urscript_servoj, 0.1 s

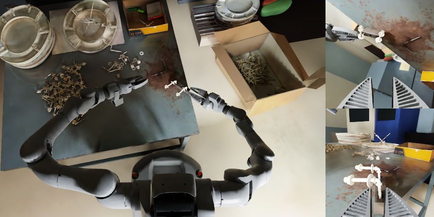R joints -24 -50 -61 -58 54 31 38, 605 -153 59, 60 76 -24, 79 -61 5, 24. L joints -39 80 110 -109 86 -14 19, 599 133 241, 52 -72 -46, 63 69 -36, 36. Camera 4 30 1389, 34 0 -94, -2 -100 0
servoj([-0.4167, -0.8670, -1.0661, -1.0125, 0.9363, 0.5445, 0.6656]) # right
rq_move(204) # right
servoj([-0.6758, 1.3961, 1.9217, -1.8997, 1.4953, -0.2381, 0.3258]) # left
rq_move(179) # left

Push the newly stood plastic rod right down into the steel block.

servoj([-0.4847, -1.0053, -1.0550, -1.2915, 0.9825, 0.4516, 0.5237]) # right
rq_move(164) # right
rq_move(176) # left
